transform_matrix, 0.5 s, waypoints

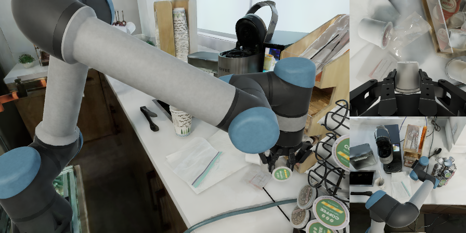R 634 -242 51, 11 5 -99, 83 -55 7, 33. Camera 208 -551 488, 34 81 -48, 90 -42 -8
matrix: 0.543 0.832 0.113 0.634 0.834 -0.550 0.048 -0.242 0.102 0.068 -0.992 0.051; gripper: 0.033

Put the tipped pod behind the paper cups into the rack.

matrix: 0.834 0.540 0.113 0.629 0.541 -0.841 0.027 -0.250 0.110 0.039 -0.993 0.049; gripper: 0.001
